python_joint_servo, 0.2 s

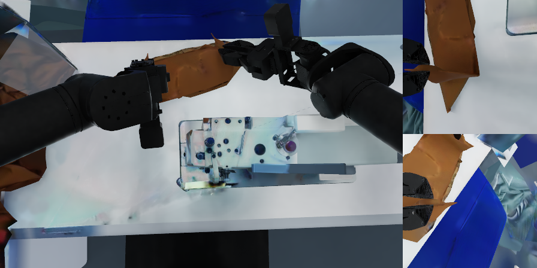R joints 92 -157 -47 -60 -110 0 21, 625 -58 82, 40 64 -66, 70 -68 -23, 8. L joints -89 29 -115 -84 -38 -10 -55, 564 124 90, 41 8 -91, -10 99 5, 8. Camera 321 20 862, 11 -3 -99, 0 -100 3
right.servo_j([1.614, -2.737, -0.812, -1.039, -1.928, 0.004, 0.366])
right.gripper.move(0.008)
left.servo_j([-1.558, 0.511, -2.014, -1.466, -0.664, -0.169, -0.966])
left.gripper.move(0.008)

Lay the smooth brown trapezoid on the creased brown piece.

right.servo_j([1.610, -2.761, -0.792, -1.025, -1.890, 0.002, 0.367])
right.gripper.move(0.000)
left.servo_j([-1.566, 0.474, -2.025, -1.398, -0.661, -0.244, -0.934])
left.gripper.move(0.000)
